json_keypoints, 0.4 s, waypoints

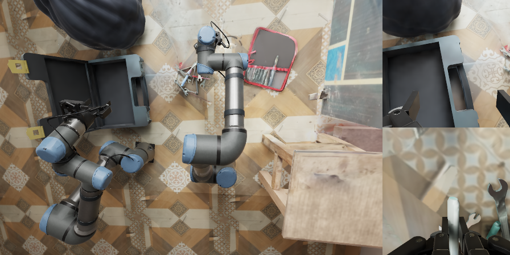R 658 -59 52, -12 9 -99, -64 -77 0, 13. L 376 347 419, 48 1 -87, 2 -100 -1, 88. Camera 470 -143 1175, -21 9 -97, 10 -99 -12
{"right": {"points": [671.9, -70.4, 170.2, 668.4, -46.3, 51.5, 647.2, -71.9, 51.6]}, "left": {"points": [317.9, 345.0, 523.9, 377.0, 293.0, 418.5, 375.1, 400.6, 419.3]}}

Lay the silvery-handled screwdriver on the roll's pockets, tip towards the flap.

{"right": {"points": [672.0, -85.1, 172.8, 666.2, -68.0, 53.7, 652.6, -83.2, 54.0]}}
